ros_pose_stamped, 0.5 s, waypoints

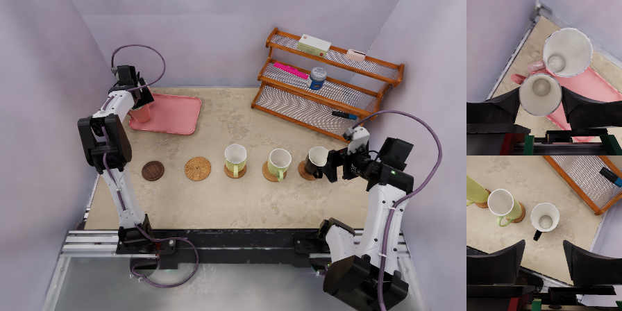R 226 -336 177, 71 26 -66, 34 -94 -1, 85. L 559 428 93, 60 39 -70, 54 -84 -1, 81. Camera -109 11 851, 48 -1 -88, 0 -100 0
right_pose: {position: {x: 0.2255, y: -0.3363, z: 0.1767}, orientation: {x: -0.896, y: -0.155, z: -0.408, w: 0.076}}
right_gripper: {position: 0.0849}
left_pose: {position: {x: 0.5593, y: 0.4280, z: 0.0934}, orientation: {x: -0.885, y: -0.256, z: -0.373, w: 0.113}}
left_gripper: {position: 0.0812}

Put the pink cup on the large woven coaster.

right_pose: {position: {x: 0.2255, y: -0.3364, z: 0.1767}, orientation: {x: -0.898, y: -0.157, z: -0.404, w: 0.076}}
right_gripper: {position: 0.0858}
left_pose: {position: {x: 0.4840, y: 0.3635, z: 0.1959}, orientation: {x: -0.879, y: -0.263, z: -0.381, w: 0.115}}
left_gripper: {position: 0.0404}
